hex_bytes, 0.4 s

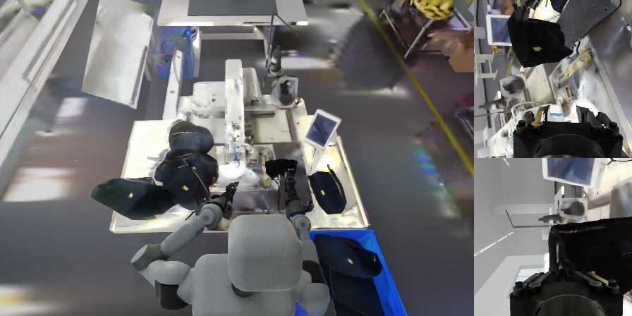R 264 1187 648, -9 9 99, 0 100 -9, 9. L 5 1182 552, 41 56 72, -28 83 -49, 44. Camera 1441, 1 86 52, 100 -1 0

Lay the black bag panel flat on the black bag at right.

A427FF8AB7F288580BFFF68197171B8C478A7D17FD
